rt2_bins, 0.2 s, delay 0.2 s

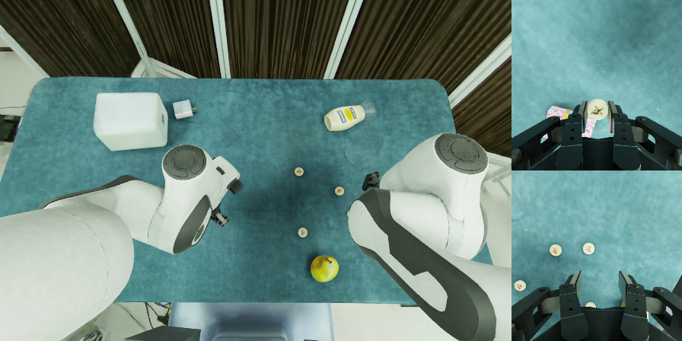R 408 -254 159, 1 0 -100, -91 -41 -1, 44. L 388 137 82, 0 0 -100, -64 -77 0, 24. Camera 204 10 854, 37 3 -93, 9 -100 1

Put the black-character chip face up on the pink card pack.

0 133 128 111 127 128 137 122 125 142 124 128 128 128 255
